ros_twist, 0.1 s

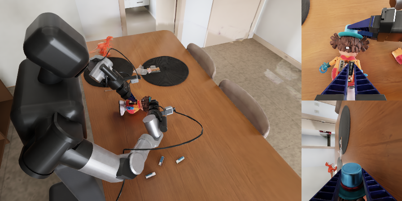R 455 169 69, 44 83 -34, 1 -38 -92, 46. L 337 199 122, 56 -14 -82, -19 -98 4, 14. Camera 147 -581 931, 24 65 -72, 93 -36 -1

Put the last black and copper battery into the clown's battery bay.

right_twist: {linear: {x: 0.000, y: 0.000, z: 0.000}, angular: {x: 0.00, y: 0.00, z: 0.00}}
right_gripper: {position: 0.037}
left_twist: {linear: {x: 0.004, y: -0.008, z: -0.038}, angular: {x: 0.00, y: 0.00, z: 0.02}}
left_gripper: {position: 0.000}
